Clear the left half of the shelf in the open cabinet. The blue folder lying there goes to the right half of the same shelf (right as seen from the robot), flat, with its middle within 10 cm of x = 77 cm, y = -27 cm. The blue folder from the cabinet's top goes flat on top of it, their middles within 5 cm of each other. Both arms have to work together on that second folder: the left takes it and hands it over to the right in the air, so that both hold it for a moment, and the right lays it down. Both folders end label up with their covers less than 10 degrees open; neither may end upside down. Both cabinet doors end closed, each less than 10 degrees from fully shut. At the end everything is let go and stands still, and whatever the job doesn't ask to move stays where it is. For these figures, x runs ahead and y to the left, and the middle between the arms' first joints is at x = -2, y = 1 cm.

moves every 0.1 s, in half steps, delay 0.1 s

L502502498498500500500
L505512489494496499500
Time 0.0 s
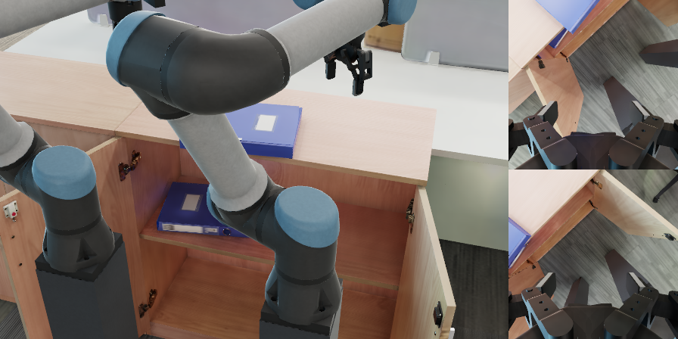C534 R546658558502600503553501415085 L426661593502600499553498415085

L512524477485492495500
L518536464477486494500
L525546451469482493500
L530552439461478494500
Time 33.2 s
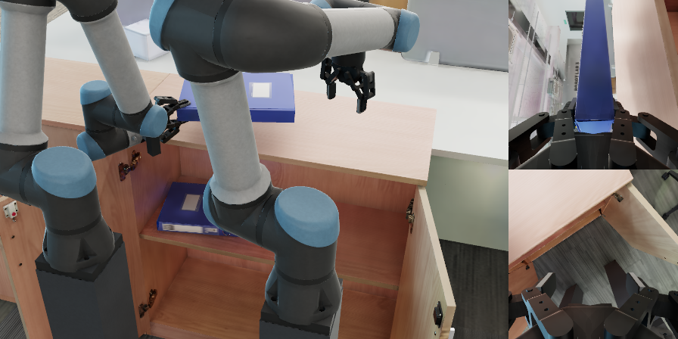C534 R551681578504600503566500425085 L452710630576500565500600500035

R479654570498472498500
R466662562498470498500
R455668551498470498500
R443672534498470496500
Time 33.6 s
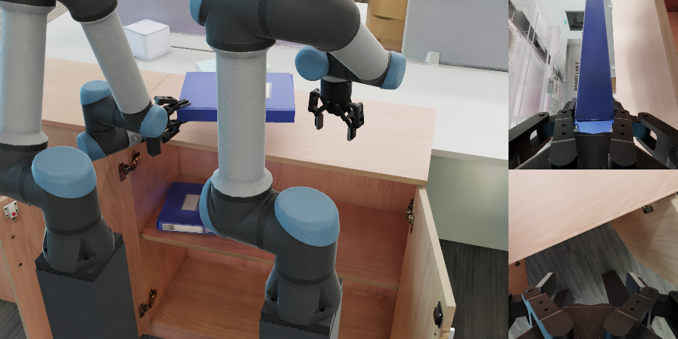C534 R546713592505600503580498440085 L452710630576500565500600500035

R436672519498470496500
R428668503498468496500
R425662490498470496500
R421652474498470496500
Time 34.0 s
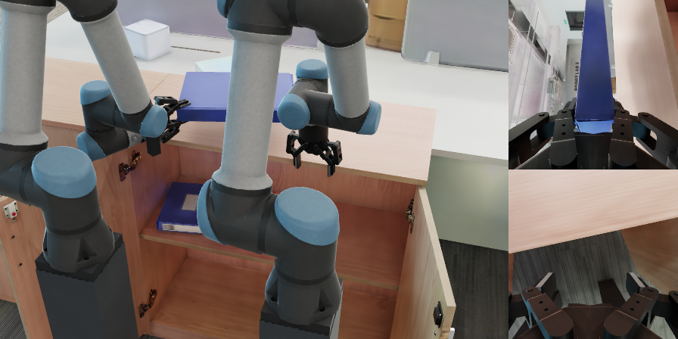C534 R535740595507600504589495454085 L452710630576500565500600500035

R423640460498472498500
R424626449498472498500
R430614445498474498500
R436600440498476496500
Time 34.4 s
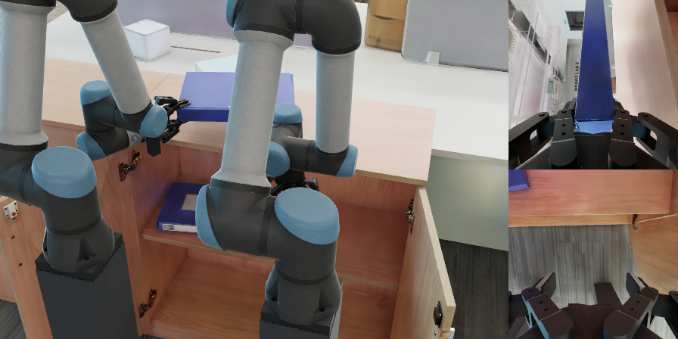C534 R520768587508600504596493473085 L452710630576500565500600500035

R444584439498478496500
R452568441498480498500
R460556448498484498500
R469544455498488498500
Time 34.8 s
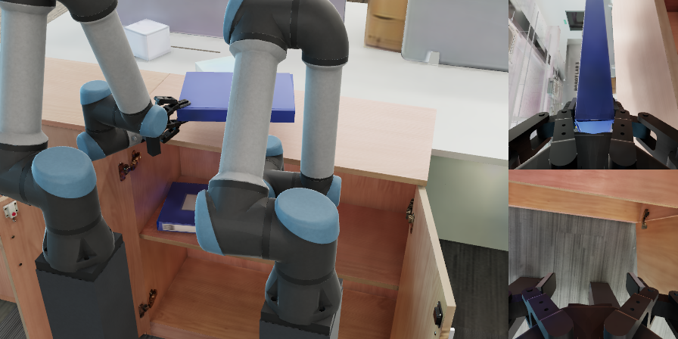C534 R511780578509599505598492484085 L452710630576500565500600500035

R476530464500490498500
R485518475500494500500
R493508489
R498504496
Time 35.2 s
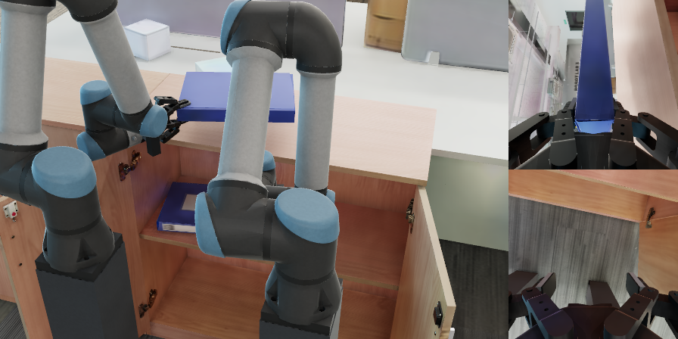C534 R508785573510599505599491489085 L452710630576500565500600500035

R498502496
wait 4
R501502506
R500510524504500498500
R501520552508500495500
R500532580513498493500
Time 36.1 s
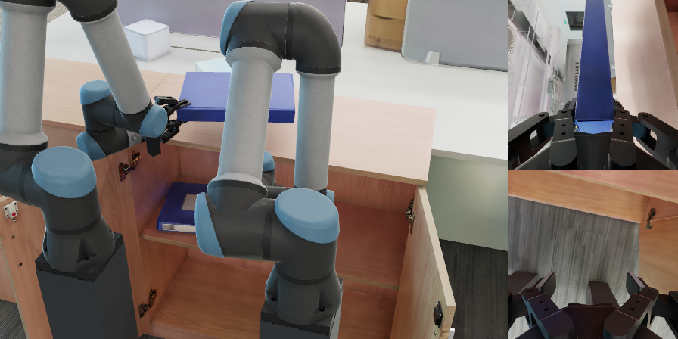C534 R508787576511599507599490489085 L452710630576500565500600500035

R499538609517498492500
R495546627521500492500
R489552644523502492500
R480556655527502489500
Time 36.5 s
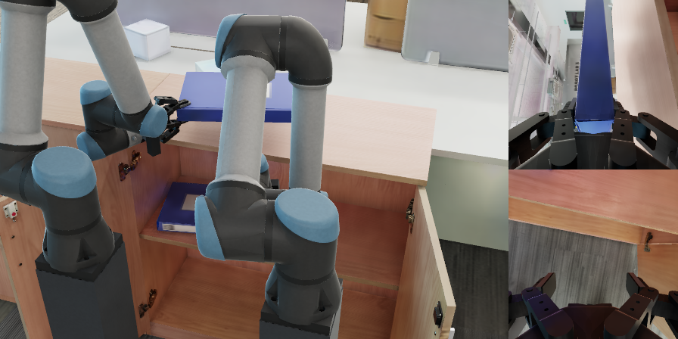C534 R507794595515597517598487489085 L452710630576500565500600500035

R470558662531500489500
R460556663533500491500
R452556662533502493500
R441554655536502494500
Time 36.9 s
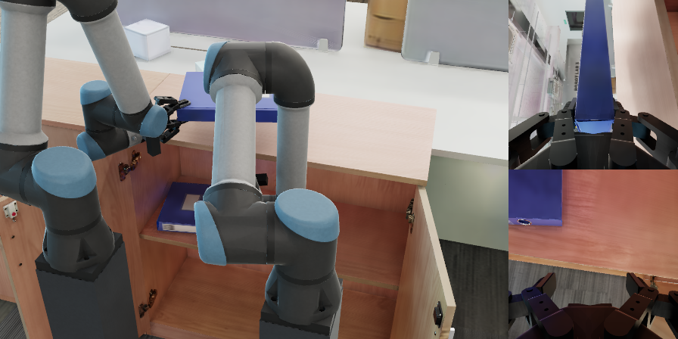C534 R501804625521591536597483485085 L452710630576500565500600500035

R434550645536504496500
R427546632538502498500
R422540619536504500500
R420536601536502500500
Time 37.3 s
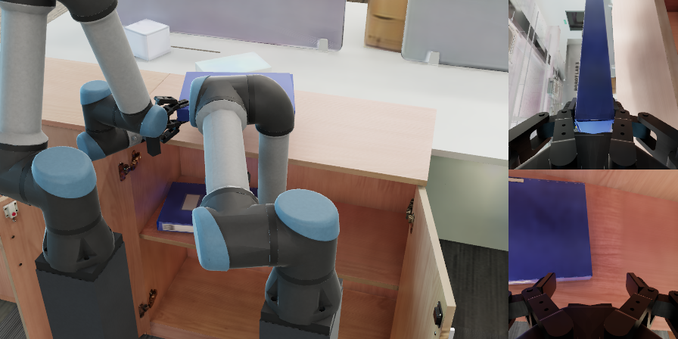C534 R487814654524578558597486479085 L452710630576500565500600500035

R420530587534504503500
R423524570533502505500
R427518556529502505500
R434514541525502506500
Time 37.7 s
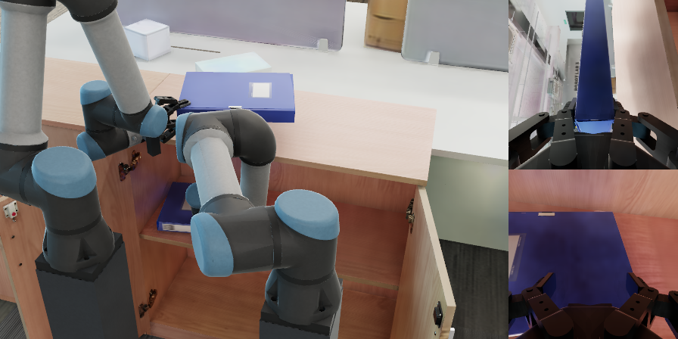C534 R474819667524566571597492475085 L452710630576500565500600500035

R445512530523502506500
R454508521519502506500
R467506513515502505500
R481502506508502501500
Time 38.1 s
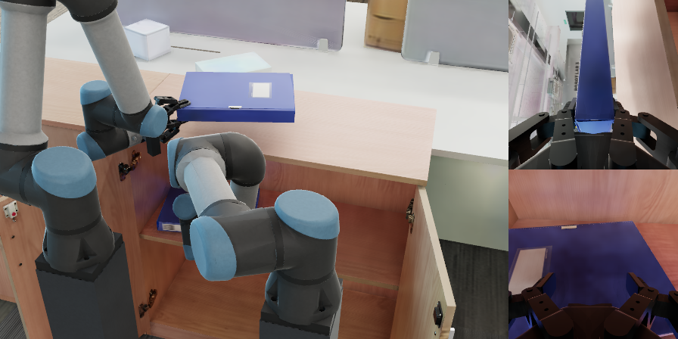C534 R463821673522556580596499474085 L452710630576500565500600500035

R492502503
hold
hold
hold
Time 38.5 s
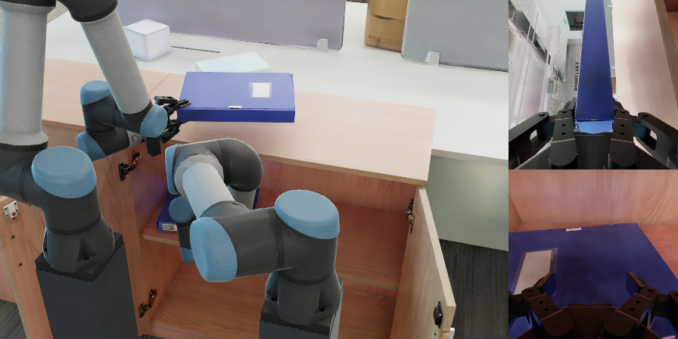C534 R462821673523555581596500473085 L452710630576500565500600500035

hold
R504506502
R507512505
R509516507
R511514507
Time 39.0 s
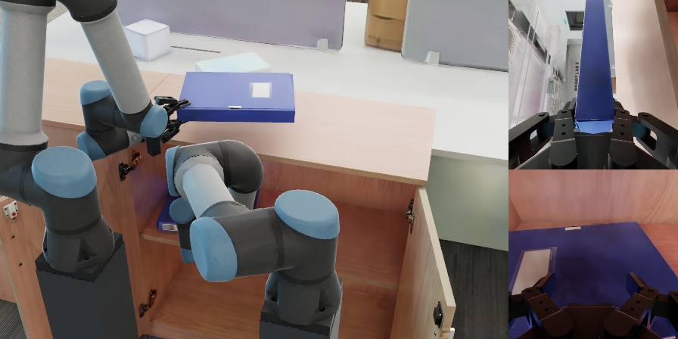C534 R463822674523555581596500473085 L452710630576500565500600500035

R511514507
R511512507
R509510505
R508508503
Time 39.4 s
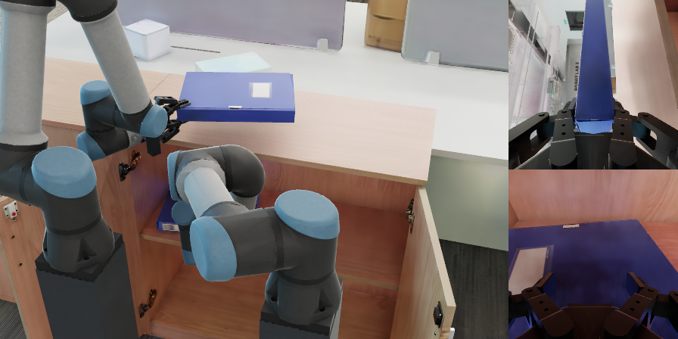C534 R464824675522555581596500473085 L452710630576500565500600500035

R508510503
R508510503
R508510503
R506508503
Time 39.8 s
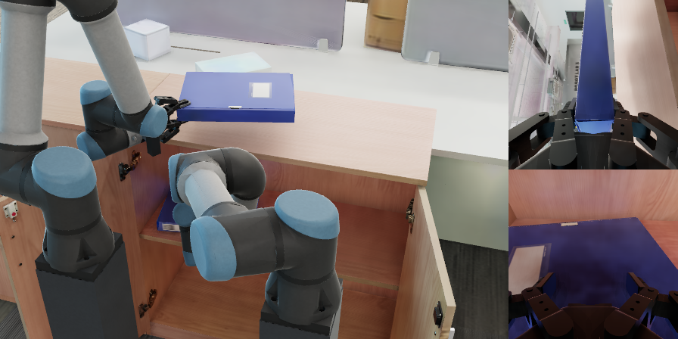C534 R464826675522555581596500473085 L452710630576500565500600500035

R506508503
R506506503
R506506501500502500500
R504506502
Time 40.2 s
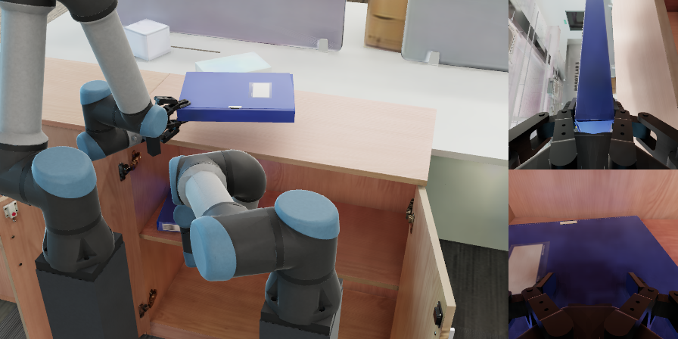C534 R465827675523554581596500473085 L452710630576500565500600500035

R504506502
R502506502
R502506502
R502508500
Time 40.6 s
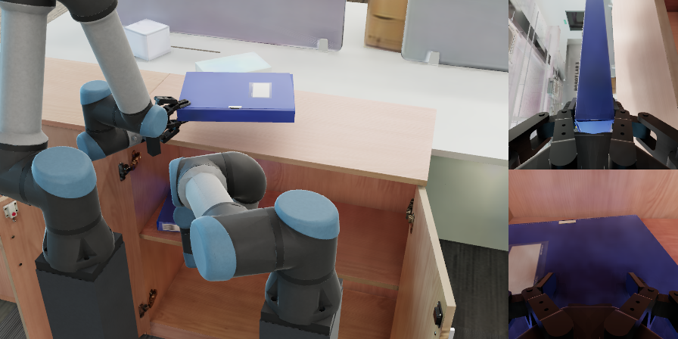C534 R465828675523554581596500473085 L452710630576500565500600500035

R504508500
R504510498
R504512498
R504514498
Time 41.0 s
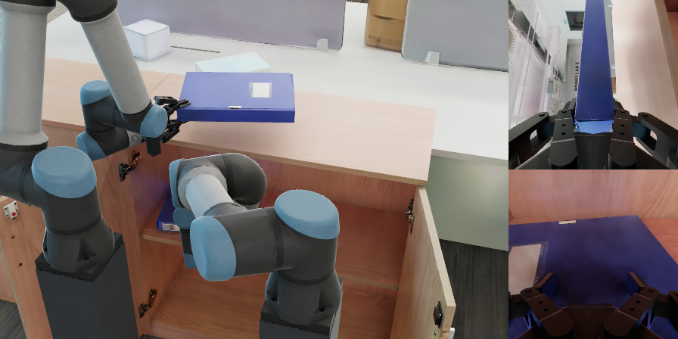C534 R465828676523554581596500473085 L452710630576500565500600500035

R504512496
R504512496
R503512494
R503512494
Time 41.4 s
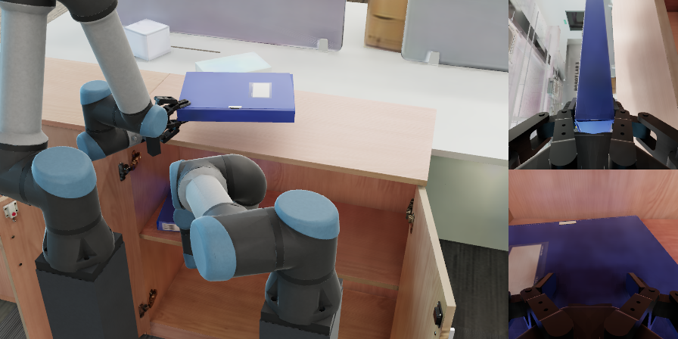C534 R465828676523553581596500472085 L452710630576500565500600500035

R503512494
R503512494
R504512496
R503512494
R503512494
R503512494
R504512496
R503512494
R503512494
R503512494
R504512496
R504512496
R509510493
R515508490
R525506489496502500500
R533508489
R539508490
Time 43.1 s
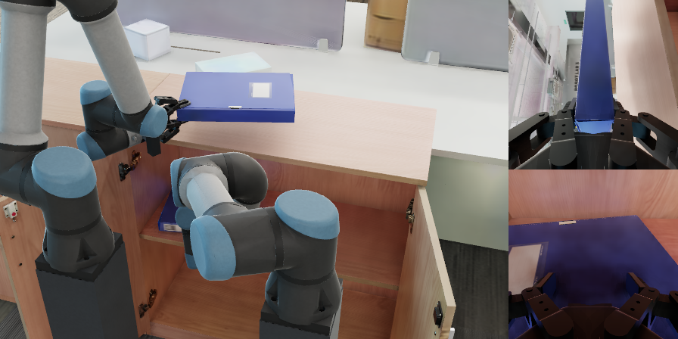C534 R468828675523554581596501472085 L452710630576500565500600500035

R539508490498502498500
R539506490498504498500
R539506488
R541508488
